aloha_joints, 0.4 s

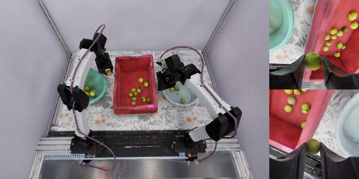R joints 26 83 82 -60 -10 7, 272 -136 224, 36 35 -86, 40 -89 -20, 28. L joints -15 114 125 -84 3 -33, 380 175 239, 27 -13 -95, 27 -94 21, 33. Camera -167 17 956, 50 0 -86, -1 -100 -1
[-0.266, 1.997, 2.177, -1.458, 0.056, -0.579, 0.39, 0.448, 1.450, 1.428, -1.053, -0.168, 0.126, 0.32]

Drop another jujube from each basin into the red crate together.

[-0.412, 2.024, 2.170, -1.361, 0.141, -0.613, 0.24, 0.693, 1.435, 1.373, -0.819, 0.082, 0.596, 0.19]
